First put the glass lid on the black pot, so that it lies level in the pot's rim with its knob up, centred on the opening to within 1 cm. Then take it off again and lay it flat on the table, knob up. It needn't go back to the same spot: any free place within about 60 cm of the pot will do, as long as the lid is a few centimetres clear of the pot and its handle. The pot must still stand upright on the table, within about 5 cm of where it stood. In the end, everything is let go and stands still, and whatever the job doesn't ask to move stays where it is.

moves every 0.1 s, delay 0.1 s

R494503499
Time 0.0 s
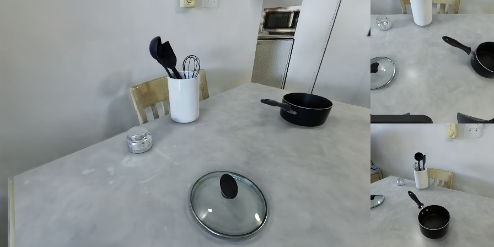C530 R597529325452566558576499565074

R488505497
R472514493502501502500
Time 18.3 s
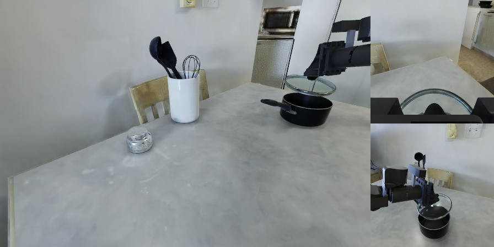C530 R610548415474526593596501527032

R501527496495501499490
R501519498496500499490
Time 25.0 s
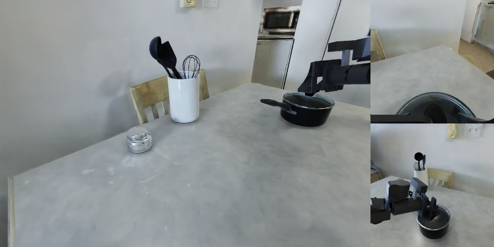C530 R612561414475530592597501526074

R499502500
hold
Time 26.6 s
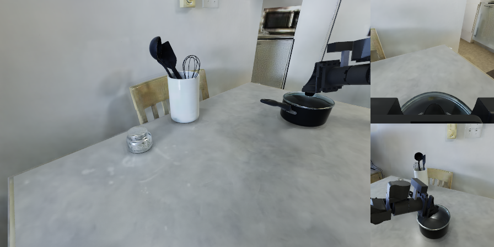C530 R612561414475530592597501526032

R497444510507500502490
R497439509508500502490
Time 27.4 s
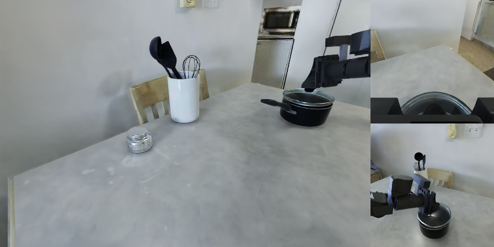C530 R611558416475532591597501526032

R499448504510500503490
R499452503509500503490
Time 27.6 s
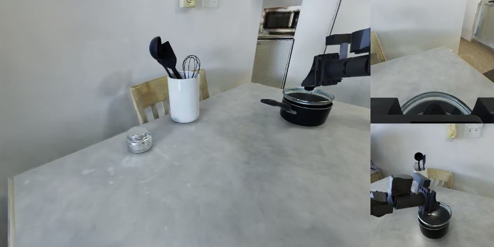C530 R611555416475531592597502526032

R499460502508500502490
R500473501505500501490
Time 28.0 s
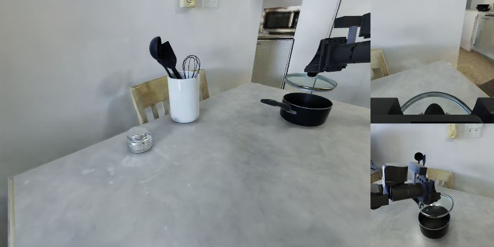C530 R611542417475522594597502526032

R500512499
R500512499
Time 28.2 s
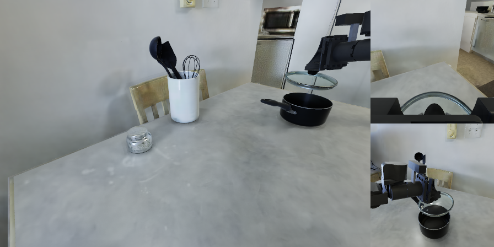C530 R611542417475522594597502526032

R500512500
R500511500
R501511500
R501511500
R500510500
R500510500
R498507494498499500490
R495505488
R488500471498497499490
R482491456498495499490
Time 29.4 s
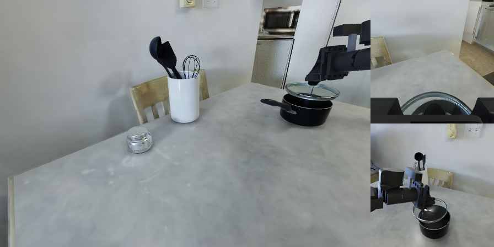C530 R607550405472531591596501529032

R466460426505488502490
R468471425503487501490
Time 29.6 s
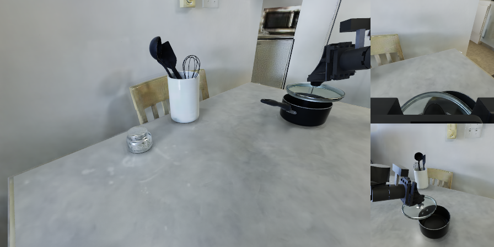C530 R600543393465529589593501536032

R471494426501487500490
R472510426499487499490
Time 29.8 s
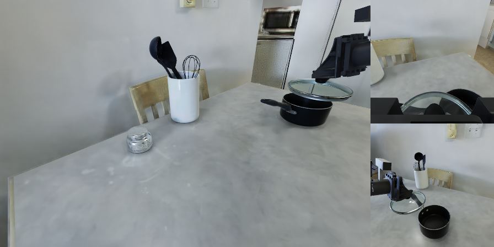C530 R595540381459528587591502542032

R476532433498488499490
R480544440498489499490
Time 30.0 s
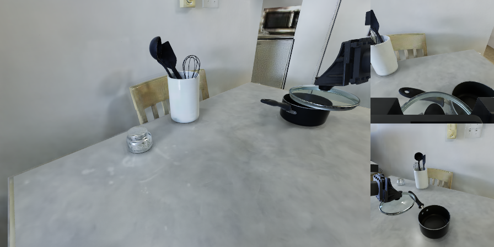C530 R590545369453529583587501549032

R488555456498492499490
R494561468498494499490
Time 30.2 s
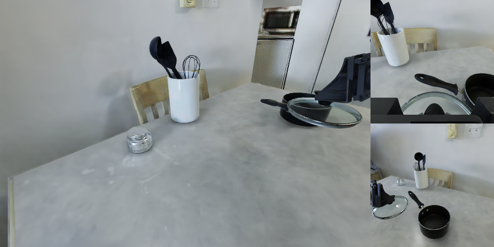C530 R587554360448528580584502554032

R498556482498496499490
R501559487496498498490
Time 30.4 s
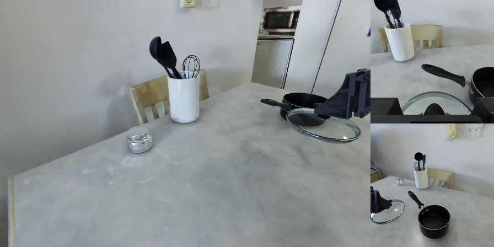C530 R586559359447526580584502555032

R502554488495498497490
R501544490496498498490
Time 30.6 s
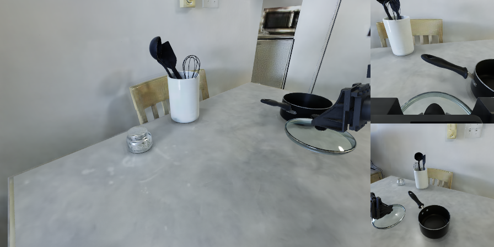C530 R587568358447528580584502555032

R500533492497498498490
R500528493498499499490
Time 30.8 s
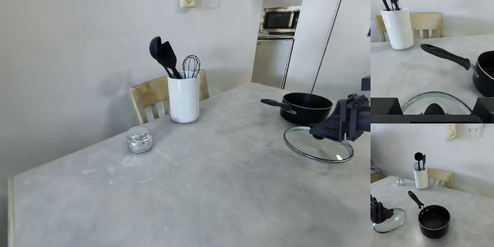C530 R587572358447529580584502555032

R501526492
R502527491497499498490
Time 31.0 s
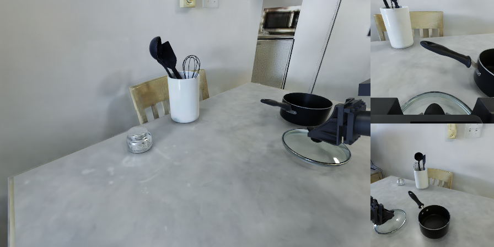C530 R587574358447528580583502555032

R502525491496499498490
R502522492497498498490
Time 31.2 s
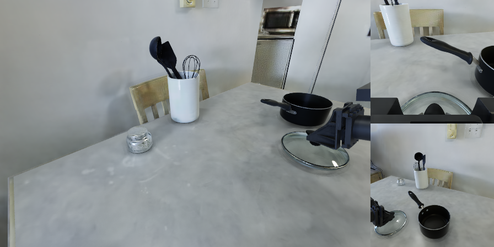C530 R587578358447529580583501555032

R501516492
R501513492
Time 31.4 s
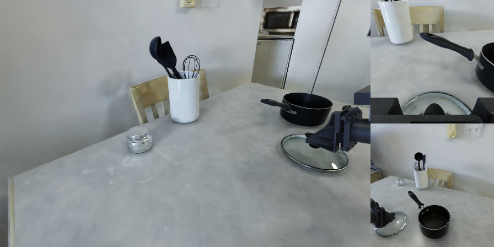C530 R587579358447529580583501555032

R502508492
R502504493
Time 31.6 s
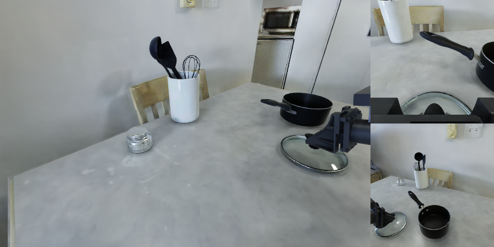C530 R587579358447530579583501555032

R502504493498499499540
R502504493498499499540
R501503493499499500539
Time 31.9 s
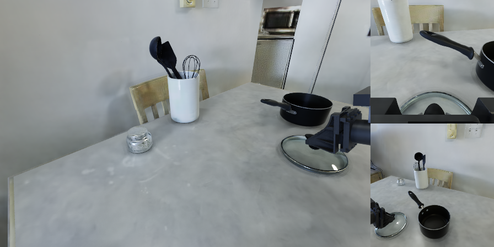C530 R587579357447530579583501555056

R501503493499499500518
R501503493
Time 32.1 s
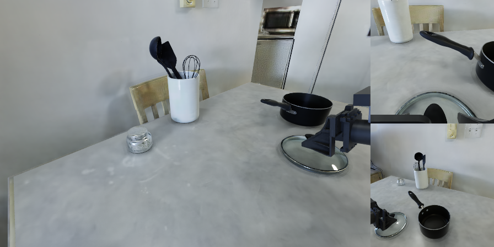C530 R587579358447529580583501555075

R502505492
R502505492
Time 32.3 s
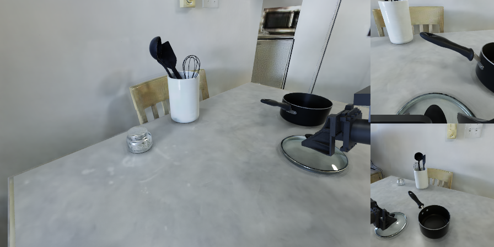C530 R587579357447529579583501555074

R504498490
R506490488
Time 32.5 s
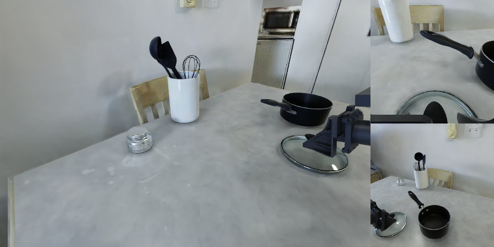C530 R588579356447530579583501555074

R512472480
R516459473
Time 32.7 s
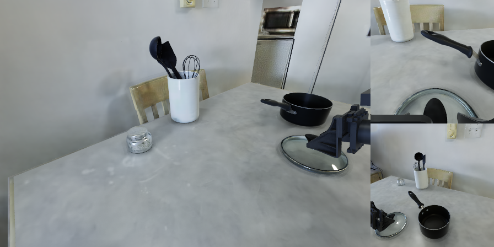C530 R590576353447531579583501555074

R518452470
R517450472
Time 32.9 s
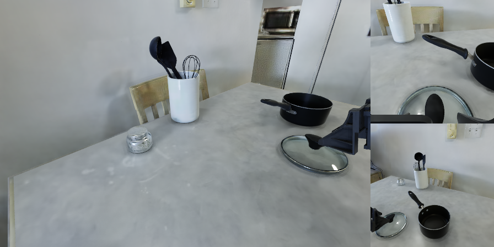C530 R593567348447531579583501555074

R513465479
R509479485
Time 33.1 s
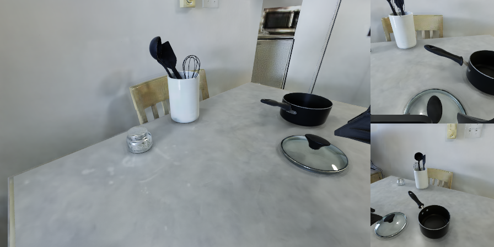C530 R596556343446528580583501556074

R505497492
R502506495497500498500
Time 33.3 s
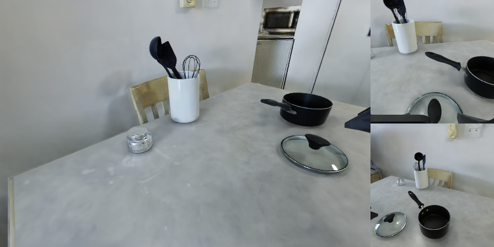C530 R597554343446528580583501556074

R501509497497500498500
R501508497497500498500
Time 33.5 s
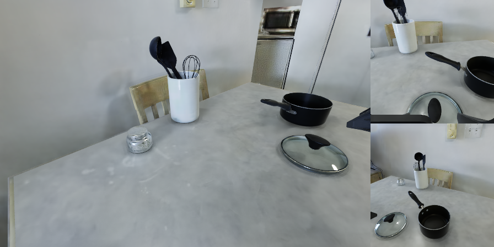C530 R597555342446529579583501556074

R502507499
R501506499
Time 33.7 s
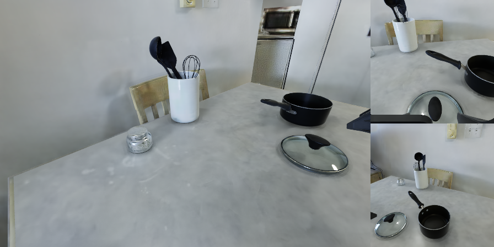C530 R597556342446530579583501556074

R501505500
R501504500
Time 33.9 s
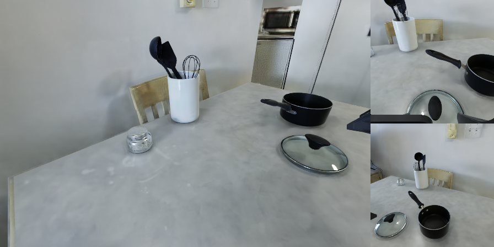C530 R597556342446530579583501556074

R501504500
R501503500
